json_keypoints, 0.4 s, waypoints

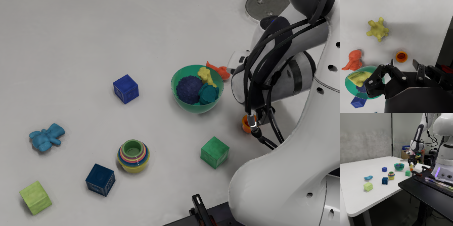R 424 -183 74, 0 0 -100, -100 0 0, 70. Camera -180 300 1135, 53 -21 -82, -37 -93 0
{"arm": {"points": [424.3, -183.1, 193.9, 468.9, -183.3, 73.8, 379.2, -183.2, 74.0]}}

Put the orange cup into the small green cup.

{"arm": {"points": [424.6, -183.9, 155.2, 469.1, -183.9, 35.1, 379.2, -183.9, 35.4]}}
